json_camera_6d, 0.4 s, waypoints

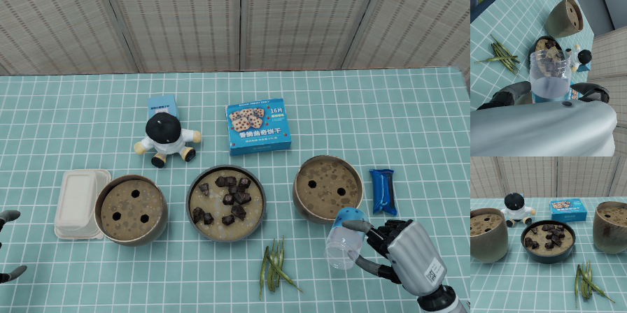R 206 151 611, -74 -5 67, -32 -85 -42, 57, tips 0 95 131, -8 146 145, -13 84 77, -31 89 70, -47 89 61. L -434 173 677, 36 -12 93, -7 -99 -11, 96, tips -1 70 144, 10 156 152, 17 85 87, 30 82 75, 47 84 65. Camera 861, -1 -39 -92
{"right": {"position": [0.206, 0.151, 0.611], "rotation": [-0.589, 0.522, -0.616, -0.316, -0.851, -0.419], "gripper": 0.057, "thumb": [0.000, 0.095, 0.131], "index": [-0.008, 0.146, 0.145], "middle": [-0.013, 0.084, 0.077], "ring": [-0.031, 0.089, 0.070], "little": [-0.047, 0.089, 0.061]}, "left": {"position": [-0.434, 0.173, 0.677], "rotation": [-0.932, 0.024, 0.362, -0.066, -0.992, -0.105], "gripper": 0.096, "thumb": [-0.001, 0.070, 0.144], "index": [0.010, 0.156, 0.152], "middle": [0.017, 0.085, 0.087], "ring": [0.030, 0.082, 0.075], "little": [0.047, 0.084, 0.065]}}

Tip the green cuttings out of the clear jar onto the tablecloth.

{"right": {"position": [0.237, 0.162, 0.624], "rotation": [-0.514, 0.163, -0.842, -0.031, -0.985, -0.171], "gripper": 0.033, "thumb": [0.000, 0.095, 0.131], "index": [-0.008, 0.145, 0.145], "middle": [-0.013, 0.084, 0.077], "ring": [-0.031, 0.089, 0.070], "little": [-0.047, 0.089, 0.061]}, "left": {"position": [-0.434, 0.173, 0.677], "rotation": [-0.932, 0.024, 0.362, -0.066, -0.992, -0.105], "gripper": 0.096, "thumb": [-0.001, 0.070, 0.144], "index": [0.010, 0.156, 0.152], "middle": [0.017, 0.085, 0.087], "ring": [0.030, 0.082, 0.075], "little": [0.047, 0.084, 0.065]}}
